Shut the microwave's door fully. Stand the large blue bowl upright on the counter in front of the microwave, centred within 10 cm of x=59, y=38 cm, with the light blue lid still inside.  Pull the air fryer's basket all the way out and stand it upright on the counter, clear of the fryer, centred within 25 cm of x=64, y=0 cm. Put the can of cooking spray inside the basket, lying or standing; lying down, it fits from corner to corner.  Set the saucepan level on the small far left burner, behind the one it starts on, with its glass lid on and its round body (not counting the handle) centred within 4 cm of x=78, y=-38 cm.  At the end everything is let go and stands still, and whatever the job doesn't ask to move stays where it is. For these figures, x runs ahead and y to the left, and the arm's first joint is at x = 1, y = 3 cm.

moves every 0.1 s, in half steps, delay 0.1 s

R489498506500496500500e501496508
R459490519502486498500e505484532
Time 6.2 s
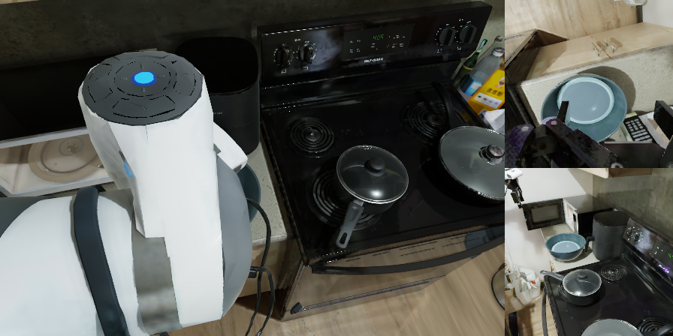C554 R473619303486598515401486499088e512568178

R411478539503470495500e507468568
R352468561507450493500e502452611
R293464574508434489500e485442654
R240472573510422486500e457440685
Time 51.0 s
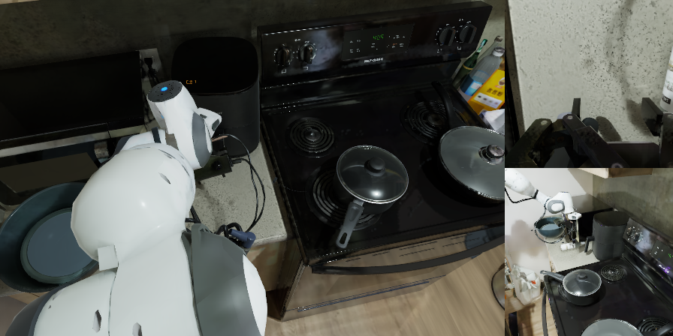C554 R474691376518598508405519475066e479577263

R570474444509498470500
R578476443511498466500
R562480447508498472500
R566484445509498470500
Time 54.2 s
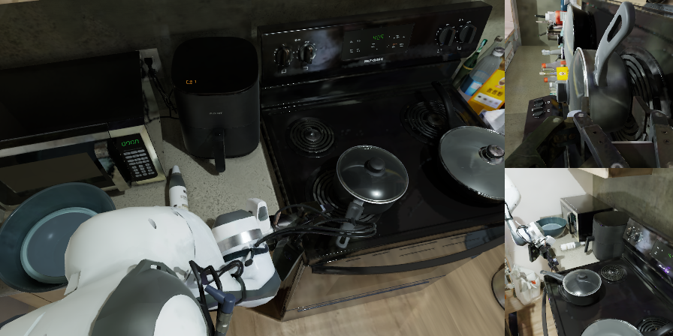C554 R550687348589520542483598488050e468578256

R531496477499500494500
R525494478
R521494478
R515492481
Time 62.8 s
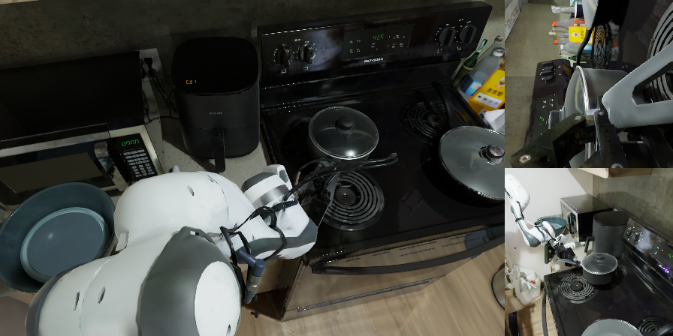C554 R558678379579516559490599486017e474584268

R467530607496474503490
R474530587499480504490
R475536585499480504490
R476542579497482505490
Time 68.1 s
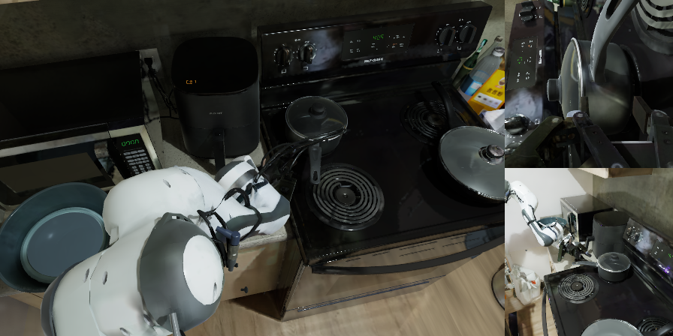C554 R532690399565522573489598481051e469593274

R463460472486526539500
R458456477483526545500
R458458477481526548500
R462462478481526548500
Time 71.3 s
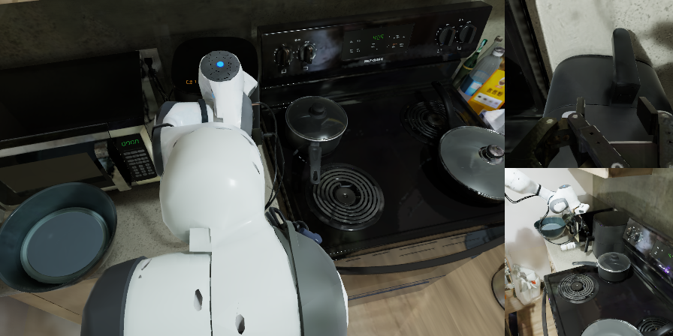C554 R482671403496592538401502483059e495576267

R499520506
R499514504
R498506502
hold
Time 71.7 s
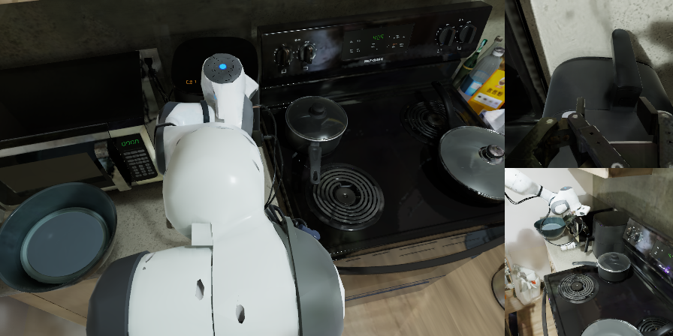C554 R482674404495593537401500485059e495577268

hold
R499496496
R501498496
R501500494
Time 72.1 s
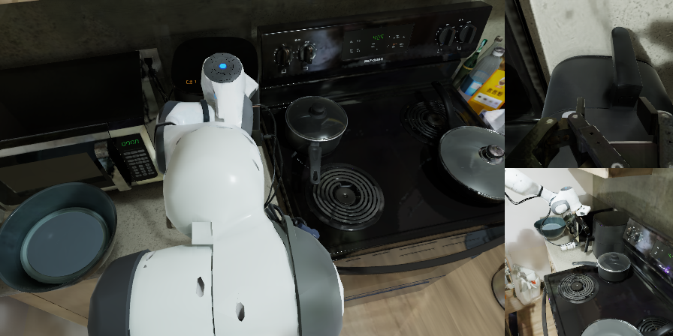C554 R482674405494593537401500485059e495578269

R501500494
R501500494
R501500494
R501500494
R501500494
R486508498498506500505
R470516503500512500505
R458534513500518500500
R453548520500518498500
R466546526501516496500
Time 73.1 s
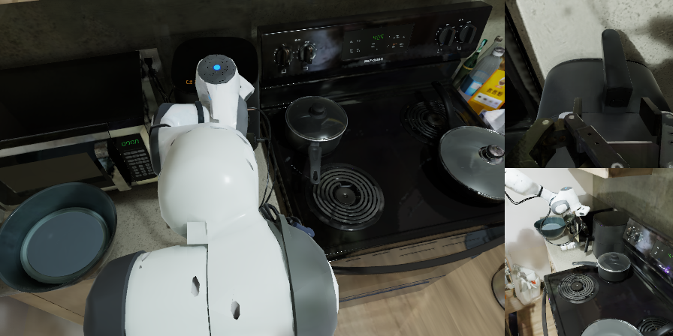C554 R478676404494593536401497490064e494578269

R483546535505510493495
R499542541507506493495
R507538541507504493500
R508530537507502493500
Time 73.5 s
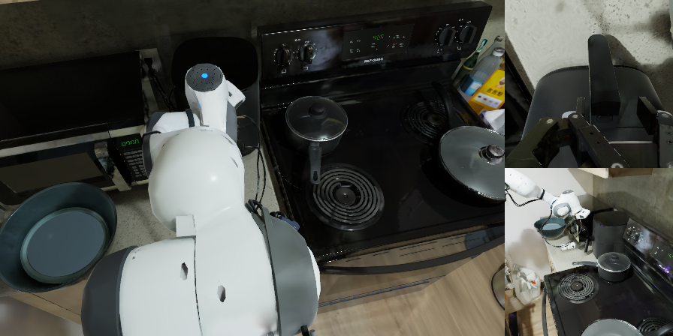C554 R474683405495594535400497495058e491582273

R506524536507502493500
R503520532507502493500
R503520530507502493500
R505520530507500493500
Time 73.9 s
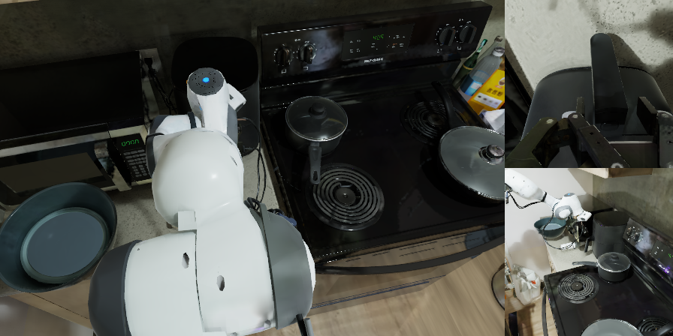C554 R474687407496594535400497496058e491584275

R505522530507500493500
R505518528507500493500
R504512526507500493500
R504506524507500493500
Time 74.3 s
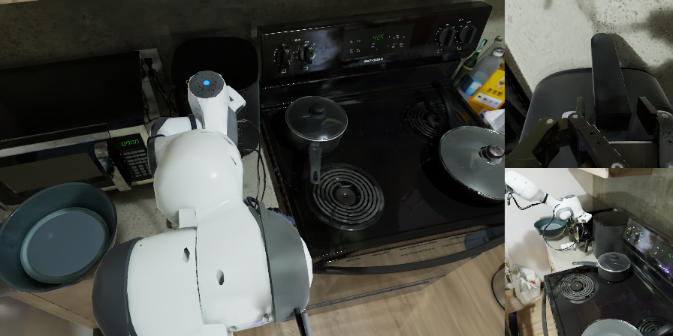C554 R474689408496594535400497496058e490586276

R504504524507500493500
R504502522507500493500
R503504518505500495460
R500504512504500497460
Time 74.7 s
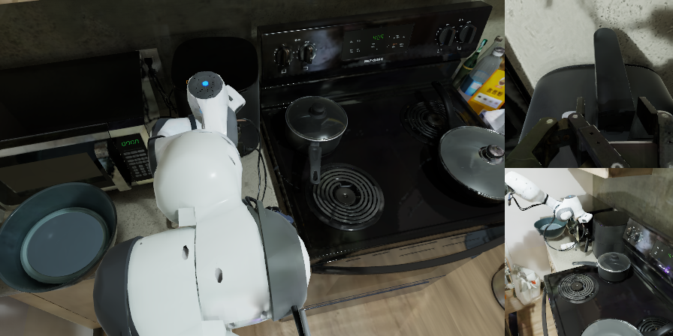C554 R474689410497593536400499495057e490587277

R501502506502500498460
R500500502500502498460
R502498500500502500465
R502498500500500500466
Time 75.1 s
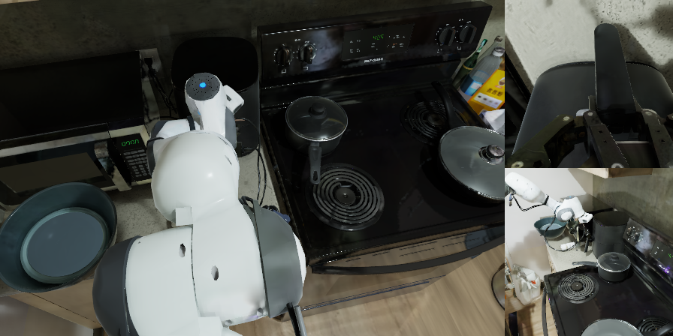C554 R474690411498593537400500495035e489588278

R502498500500500500466
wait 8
R505498479
R508498460
R510498438500498500490
R512496415
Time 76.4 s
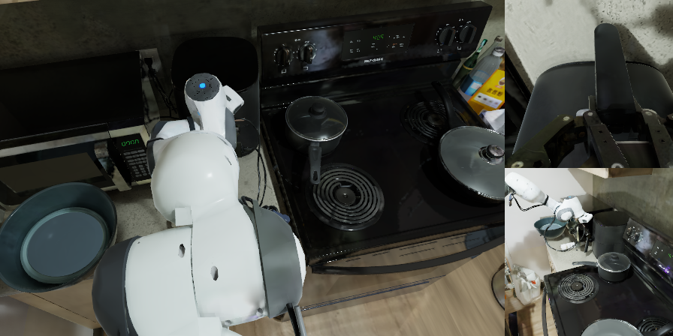C554 R474690411499592538400500495035e489587277

R515496394496496501490
R515494380496494501490
R513494370494494501490
R512494364496492501490
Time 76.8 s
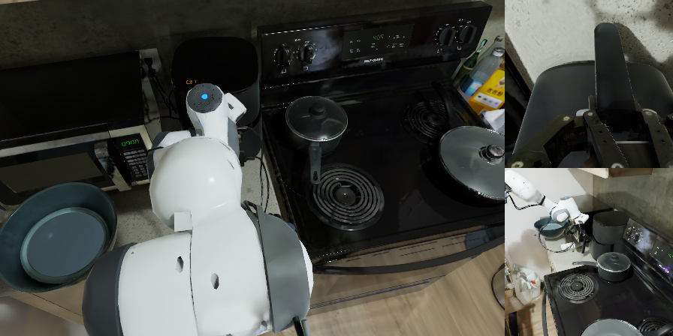C554 R476690403499592539400500496035e490583273

R512494360496492501490
R509494359496492501490
R513492358496490501490
R519492357496488501490
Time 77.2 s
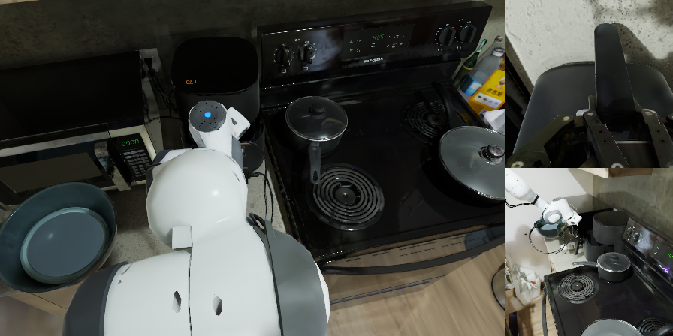C554 R479690390498592538400500495035e492576265

R528488360498486500490
R534486363498484500490
R527482392500488502490
R527480394500488502490
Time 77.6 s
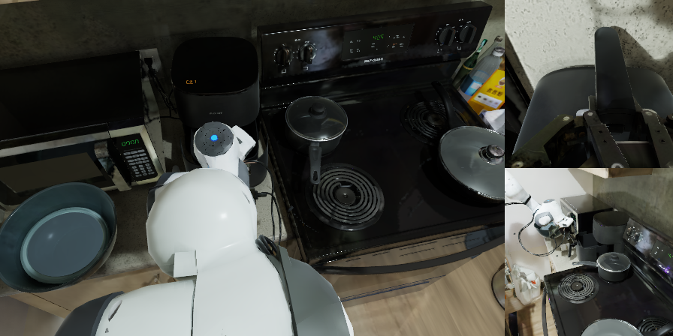C554 R483692376498593537400501491035e494570257

R527478394503486504490
R518476414503488504490
R524474409503488504490
R527472402505488503490
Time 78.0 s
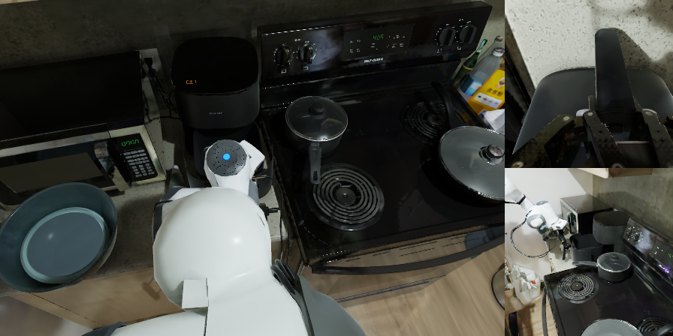C554 R487693365497593535401501487035e497566250

R519472420505490503490
R524472411507488503490
R526470409507488503490
R520470422507490503490
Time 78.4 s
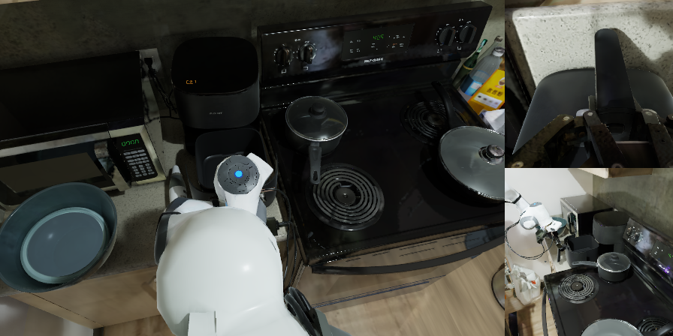C554 R491693356495594535401500484035e499563244

R522470423509490503490
R519468430509492503490
R519468432509492503490
R517468441508492501490
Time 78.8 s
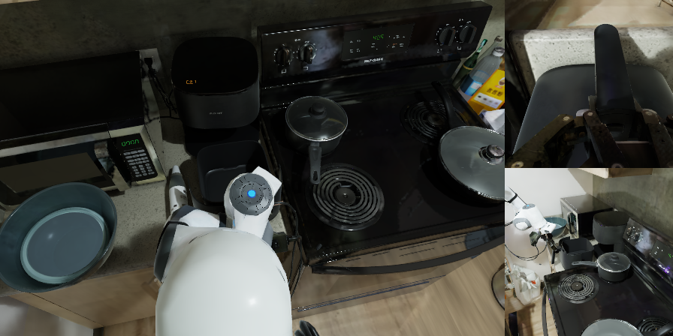C554 R495693347493593535402500480035e500561238

R514474449508494501490
R513480457508496501490
R513484466508496501490
R509486470508496501490
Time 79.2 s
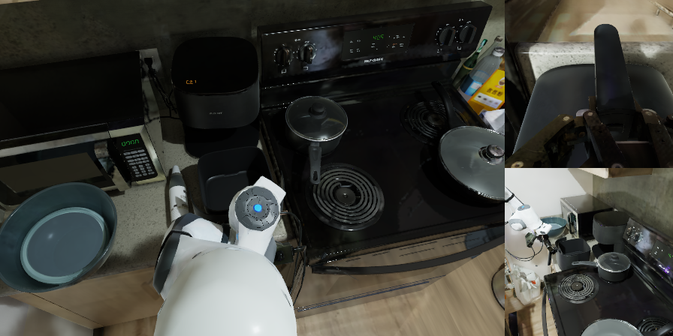C554 R497694341492593535402500479035e500560234

R506484475506496501490
R503488479506496501490
R503494479506496501490
R503498479506496501490
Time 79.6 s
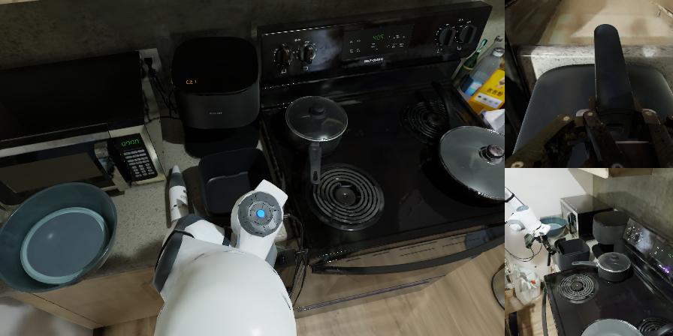C554 R498694341492593536402500478035e500560234

R501498480504496501490
R501498480
R501498482
R501498482
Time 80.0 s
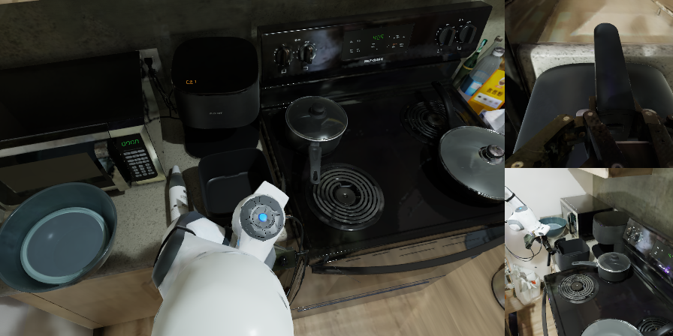C554 R498694340491593537403500478035e500560234

R501498482
R501498482
R501498482
R499498484
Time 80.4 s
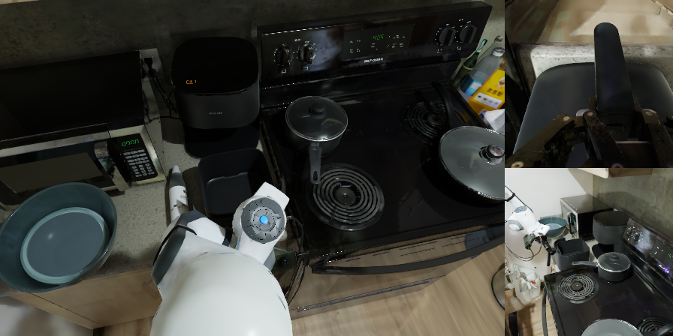C554 R498694340491592538403500477035e500560233

R500498488
R499498494
hold
R499498504
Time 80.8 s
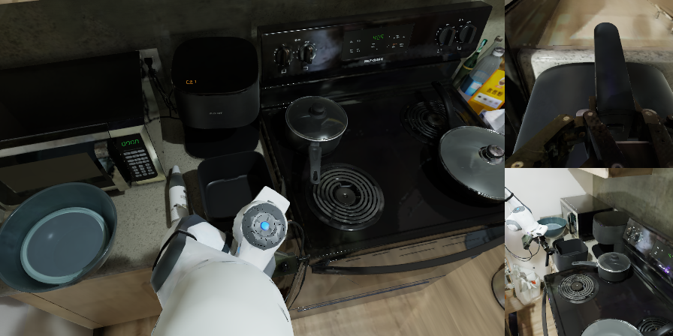C554 R498694337491592537403500477035e501560232

R499498506
R499498506
R499498506
R499498506
R499498506
R499498506
R499498506
R499498506502500500526
R499498506502500500526
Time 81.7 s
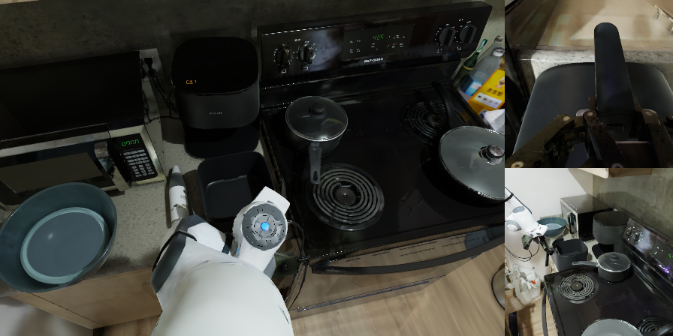C554 R498694337491592537403500476035e501560231

R499498506500500500526
R499502504500502500517
R502506498498502500508
R501508496
